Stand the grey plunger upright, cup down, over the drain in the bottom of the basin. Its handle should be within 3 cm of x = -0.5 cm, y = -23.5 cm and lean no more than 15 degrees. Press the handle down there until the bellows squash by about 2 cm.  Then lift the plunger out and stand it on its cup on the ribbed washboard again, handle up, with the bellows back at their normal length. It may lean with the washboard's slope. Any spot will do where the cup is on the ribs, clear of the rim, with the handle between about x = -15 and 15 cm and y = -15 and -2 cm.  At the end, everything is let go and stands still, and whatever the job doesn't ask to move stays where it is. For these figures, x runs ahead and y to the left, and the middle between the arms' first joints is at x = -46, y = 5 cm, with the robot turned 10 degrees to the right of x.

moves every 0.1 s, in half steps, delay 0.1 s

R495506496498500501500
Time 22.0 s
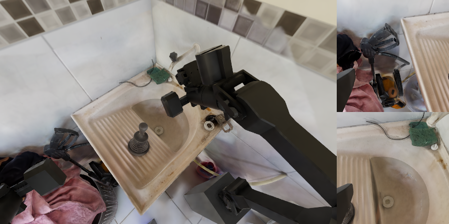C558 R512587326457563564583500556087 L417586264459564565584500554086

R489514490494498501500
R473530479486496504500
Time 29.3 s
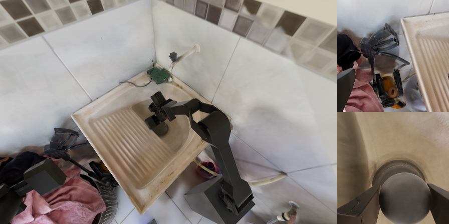C558 R488679351471590533579503561036 L417586264459564565584500554086

R505526492
R505520492
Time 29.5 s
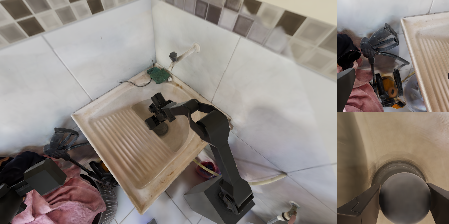C558 R488680351471590534579503561036 L417586264459564565584500554086

R503514493
R505512492
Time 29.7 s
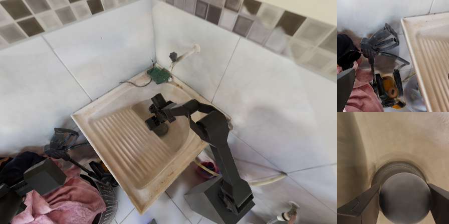C558 R488681351471589534579503561036 L417586264459564565584500554086

R503512493
R503512493
R506512494
R506512494
R503512493
R506512494
R506512494
R504512495
R505512492
R506512494
R506514494
R503510493
R503500493
R506492494
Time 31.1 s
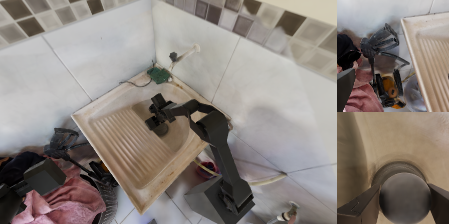C558 R488681351471589534579502562036 L417586264459564565584500554086

R506468494
R506448494
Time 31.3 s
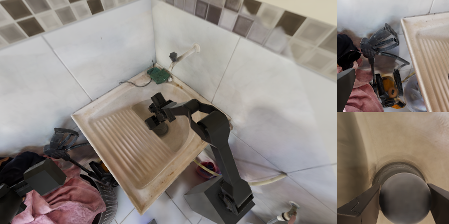C558 R488678351471589534579502562036 L417586264459564565584500554086

R502416496
R502392499
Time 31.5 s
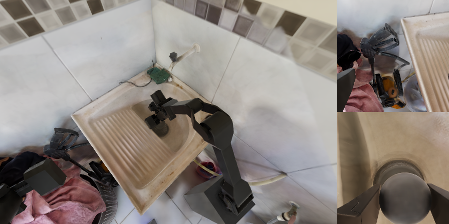C558 R489673350472591532579503561036 L417586264459564565584500554086

R498374501
R499378498
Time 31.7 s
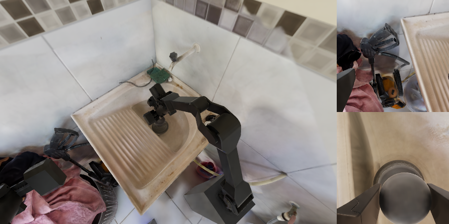C558 R488662350472591532579503561036 L417586264459564565584500554086

R493384492498500501490
R487388487498500504490
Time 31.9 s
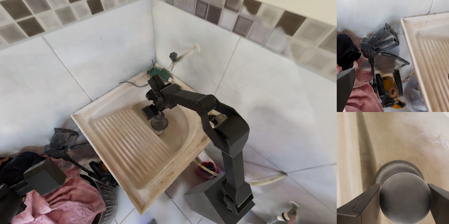C558 R488650351472591532579503561036 L417586264459564565584500554086

R479408476492500510490
R474422471489500516490
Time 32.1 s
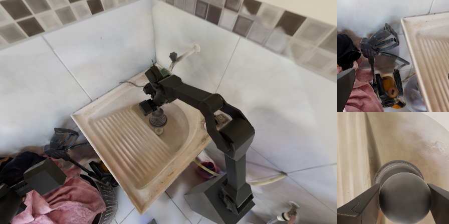C558 R486639349471590531579505561036 L417586264459564565584500554086

R464450459483500522490
R457468451482500525490
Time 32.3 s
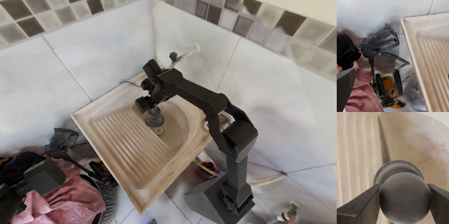C558 R483632346465590527579512561036 L417586264459564565584500554086

R450486444481500527490
R447496438482500525490
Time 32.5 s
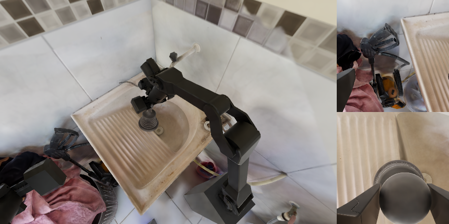C558 R479629341458588521577523559036 L417586264459564565584500554086

R449508446486502520490
R451516452491502512490
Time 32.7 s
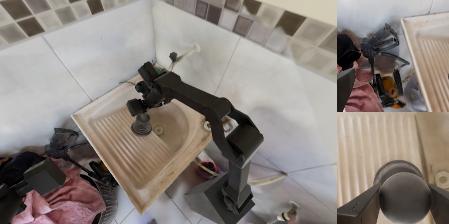C558 R473629335451585517575532557036 L417586264459564565584500554086

R463528466495500508490
R473536474
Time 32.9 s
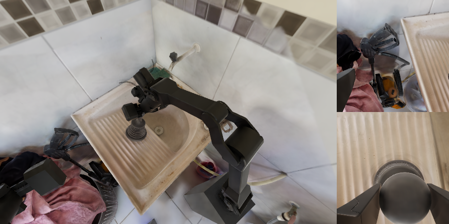C558 R469631331448584515575537556036 L417586264459564565584500554086

R485532486
R491524493
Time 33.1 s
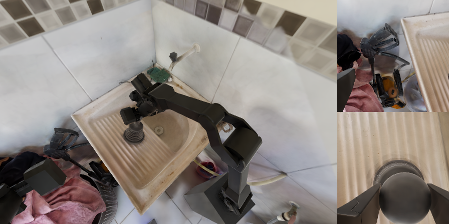C558 R467635329447583514574538556036 L417586264459564565584500554086

R496510498
R497504499
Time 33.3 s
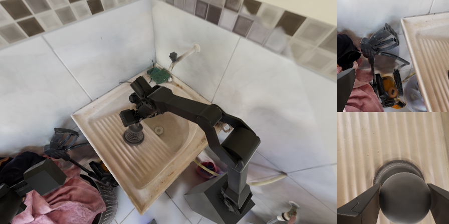C558 R466636328447583515574538556036 L417586264459564565584500554086

hold
hold
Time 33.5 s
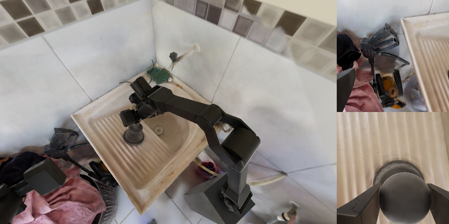C558 R466637328447583515574538556036 L417586264459564565584500554086

hold
R500502500499500498525
R500502500499500498525
R502502499500500500524
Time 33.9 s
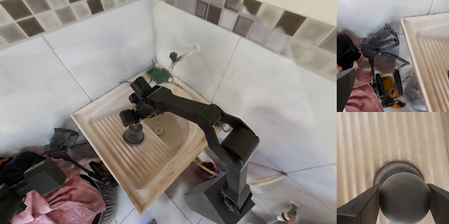C558 R466637328447584515574537556046 L417586264459564565584500554086

R500500500500500500505
hold
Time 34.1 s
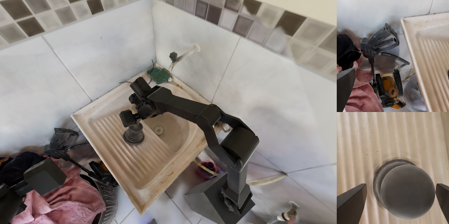C558 R466637328447584514574537556061 L417586264459564565584500554086

hold
hold
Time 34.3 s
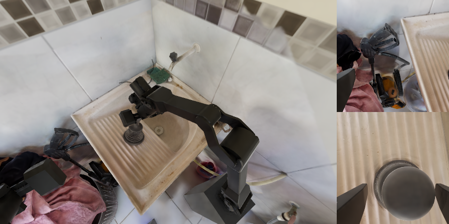C558 R466637328447584514574537556061 L417586264459564565584500554086

hold
R505492497500500500526
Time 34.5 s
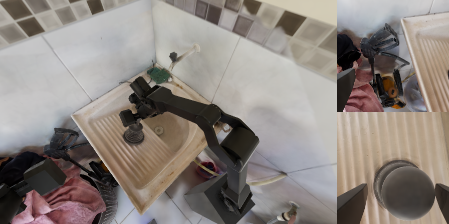C558 R466637328447584514574537556061 L417586264459564565584500554086

R511486496500500500526
R521468492501500502514
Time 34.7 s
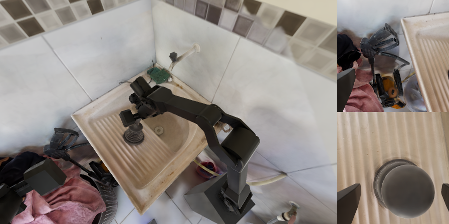C558 R467636328447584514574537556081 L417586264459564565584500554086

R531456489
R544440483509504507500
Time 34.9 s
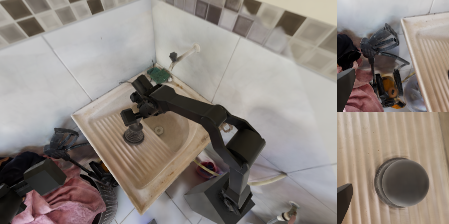C558 R469633327447583515574538555087 L417586264459564565584500554086

R552432478516508511500
R548440476515508510500
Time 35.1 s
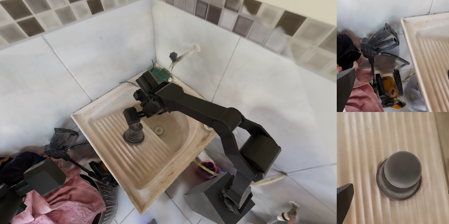C558 R473626325445581518574538556086 L417586264459564565584500554086

R541450478510506508500
R529466485506502506500
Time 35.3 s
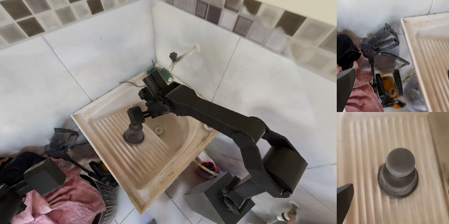C558 R478620323443578524574537556086 L417586264459564565584500554086

R520478490
R509492495
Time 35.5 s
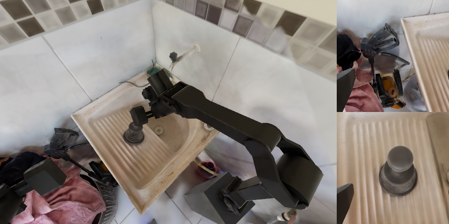C558 R481617322441577526574538556086 L417586264459564565584500554086

hold
hold
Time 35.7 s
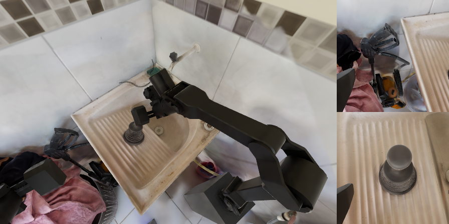C558 R481617322441577526574538556086 L417586264459564565584500554086

hold
hold
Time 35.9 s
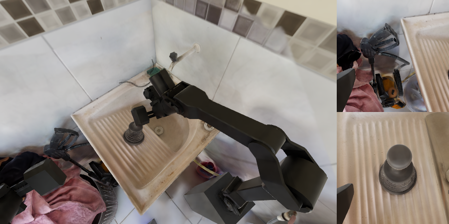C558 R481617322441577526574538556086 L417586264459564565584500554086

hold
hold
